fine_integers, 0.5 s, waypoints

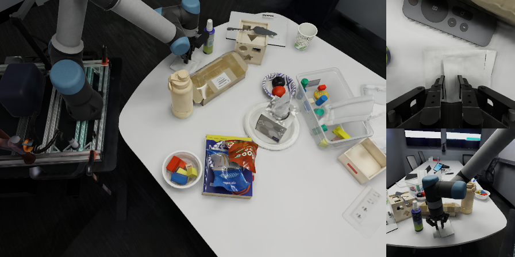R 452 251 30, -7 -11 -99, -57 -81 13, 20. Camera 421 -687 1116, 3 46 -89, 100 -6 0
45200,25115,3026,28763,-9031,-500,1970

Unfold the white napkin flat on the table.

44862,24841,4533,28707,-9013,-545,45
